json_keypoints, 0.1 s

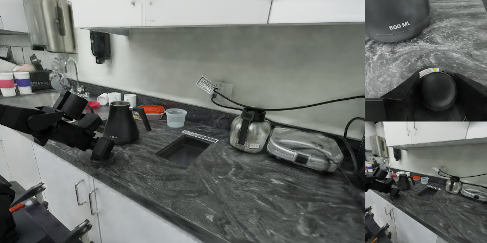R 296 11 44, 76 5 -65, 5 -100 -1, 33. Camera -42 -482 357, 82 46 -34, 51 -86 7
{"arm": {"points": [204.8, 5.2, 121.3, 294.8, 37.6, 44.1, 297.6, -15.8, 43.5]}}

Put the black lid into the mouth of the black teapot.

{"arm": {"points": [204.7, 5.3, 126.4, 295.1, 31.2, 49.1, 297.2, -9.2, 48.6]}}
